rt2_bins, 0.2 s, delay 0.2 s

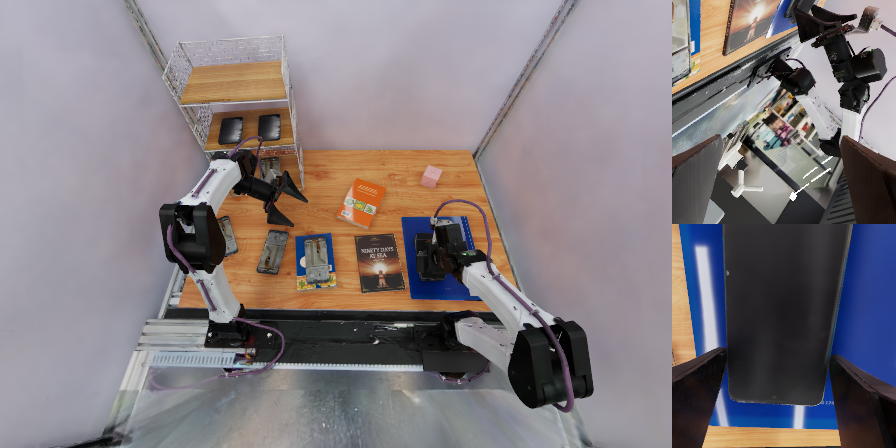R 217 -290 47, 49 -4 -87, -1 -100 4, 76. L 318 143 209, -7 -84 -54, 42 -52 74, 83. Camera -114 11 864, 51 2 -86, 2 -100 -1

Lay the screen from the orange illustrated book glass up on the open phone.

0 126 128 124 128 129 128 70 128 128 128 128 128 128 0
